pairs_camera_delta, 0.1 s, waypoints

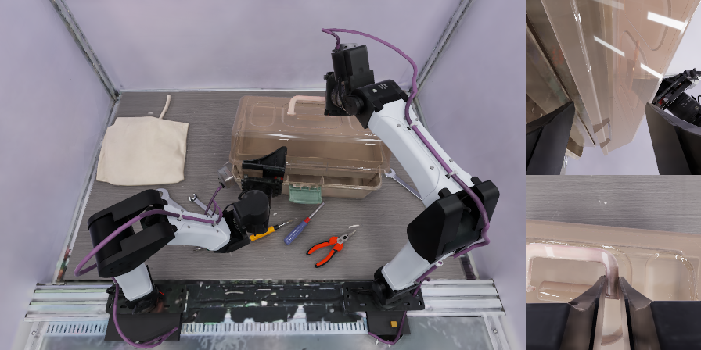R 184 -182 790, -1 -34 94, 100 -2 0, 17. L 43 -37 783, 13 -85 51, 2 -51 -86, 85. Camera 864, -1 -49 -87

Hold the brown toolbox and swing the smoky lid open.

R: position x=+0 y=+0 z=+0 rotation rx=-0.1 ry=-0.4 rz=-0.7 grip=-17 | L: position x=+0 y=-5 z=-13 rotation rx=+0.9 ry=+2.5 rz=-0.3 grip=-1
